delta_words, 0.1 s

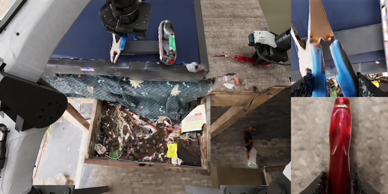R 422 536 418, -31 95 7, 17 -2 98, 32. L -40 349 360, 3 96 28, 98 2 -19, 49. Camera 557, 0 90 44, 100 0 0

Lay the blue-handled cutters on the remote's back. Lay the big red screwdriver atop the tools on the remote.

R right 1 up 4 tipaway 0 open 1 L right 1 down 2 away 2 tipaway 0 close 44
